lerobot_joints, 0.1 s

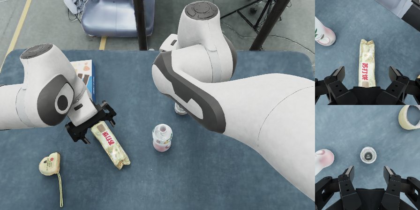R joints 8 15 8 -113 -3 127 -85, 579 -88 195, 0 0 -100, 85 -53 0, 55. L joints 102 11 -105 -138 -4 120 95, 414 189 177, -27 -21 -94, -62 79 0, 85. Camera 215 -7 867, 40 2 -92, 2 -100 -1
{"right_j1.pos": 8.1, "right_j2.pos": 15.0, "right_j3.pos": 8.0, "right_j4.pos": -112.8, "right_j5.pos": -2.5, "right_j6.pos": 127.3, "right_j7.pos": -85.3, "right_grip.pos": 65, "left_j1.pos": 102.2, "left_j2.pos": 10.6, "left_j3.pos": -105.0, "left_j4.pos": -137.7, "left_j5.pos": -3.6, "left_j6.pos": 120.0, "left_j7.pos": 94.9, "left_grip.pos": 100}

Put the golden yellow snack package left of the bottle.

{"done": true}
